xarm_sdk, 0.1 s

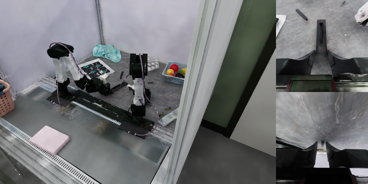R 182 -278 15, -8 -17 -98, 94 -34 -2, 31. L 177 28 20, 87 -32 -38, -35 -94 -1, 54. Camera -712 -644 902, 70 33 -64, 43 -90 0
right.set_servo_cartesian([182.4, -278.2, 14.5, -178.8, 10.9, 70.4])
right.set_gripper_position(296)
left.set_servo_cartesian([177.2, 27.7, 20.1, -179.0, -67.8, -21.2])
left.set_gripper_position(520)

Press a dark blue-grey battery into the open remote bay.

right.set_servo_cartesian([187.3, -275.9, 8.7, -179.9, 9.9, 70.2])
right.set_gripper_position(297)
left.set_servo_cartesian([177.2, 27.7, 20.1, -179.1, -67.8, -21.2])
left.set_gripper_position(516)
